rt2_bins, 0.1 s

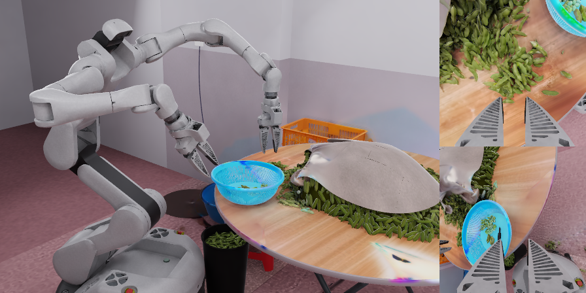R 465 -170 183, 37 40 -84, -21 -84 -50, 50. L 547 347 81, 1 -1 -100, -82 -57 0, 45. Camera 1030 -1601 825, -33 88 -34, 94 35 0

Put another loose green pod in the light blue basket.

0 128 128 128 128 128 128 149 128 136 120 128 129 128 156
